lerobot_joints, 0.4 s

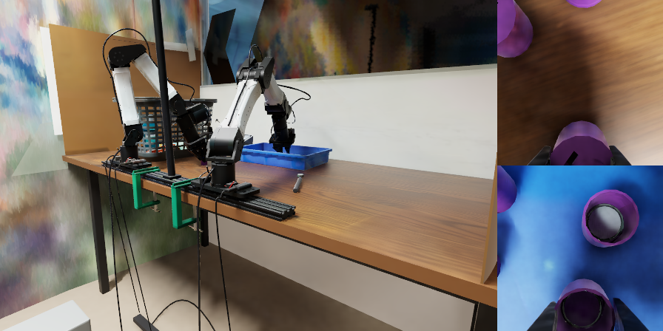R joints 18 137 106 -32 1 1, 539 -77 37, 45 13 -88, 30 -95 2, 26. L joints -22 83 30 -13 1 -1, 263 147 29, 38 -15 -91, -37 -93 0, 25. Camera -519 -792 242, 74 64 -20, 66 -75 0
{"right_j1.pos": 18.0, "right_j2.pos": 136.6, "right_j3.pos": 105.8, "right_j4.pos": -31.7, "right_j5.pos": 0.8, "right_j6.pos": 0.9, "right_grip.pos": 26, "left_j1.pos": -21.5, "left_j2.pos": 82.7, "left_j3.pos": 30.3, "left_j4.pos": -13.4, "left_j5.pos": 0.7, "left_j6.pos": -0.6, "left_grip.pos": 26}

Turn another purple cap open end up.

{"right_j1.pos": 17.8, "right_j2.pos": 137.6, "right_j3.pos": 105.7, "right_j4.pos": -31.5, "right_j5.pos": 0.0, "right_j6.pos": 0.6, "right_grip.pos": 20, "left_j1.pos": -21.5, "left_j2.pos": 82.7, "left_j3.pos": 30.3, "left_j4.pos": -13.4, "left_j5.pos": 0.7, "left_j6.pos": -0.6, "left_grip.pos": 20}
